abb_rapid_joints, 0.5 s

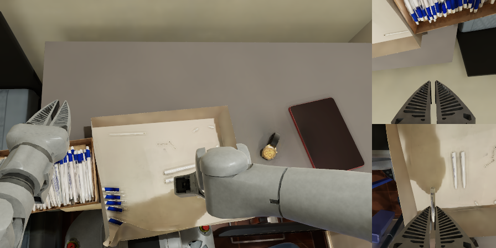R joints 31 -16 -141 -99 71 -55 31, 466 -202 83, -1 -25 -97, 100 -7 1, 8. L joints 6 67 94 -121 79 -14 -45, 682 163 218, 82 -16 -56, 19 98 0, 10. Camera 372 27 881, 34 -19 -92, -14 -98 15
T_ROB_R: MoveAbsJ [31.4,-16.4,-140.6,-99.5,71.2,-54.6,31.1], vmax, fine, tool0;
T_ROB_R: g_MoveTo 8.2;
T_ROB_L: MoveAbsJ [6.4,67.2,94.2,-120.9,78.7,-13.9,-44.7], vmax, fine, tool0;
T_ROB_L: g_MoveTo 10.0;

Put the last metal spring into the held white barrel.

T_ROB_R: MoveAbsJ [37.6,-30.9,-136.6,-102.0,73.1,-52.7,34.8], vmax, fine, tool0;
T_ROB_R: g_MoveTo 4.8;
T_ROB_L: MoveAbsJ [5.6,66.7,96.5,-118.7,85.9,-21.4,-30.5], vmax, fine, tool0;
T_ROB_L: g_MoveTo 12.4;
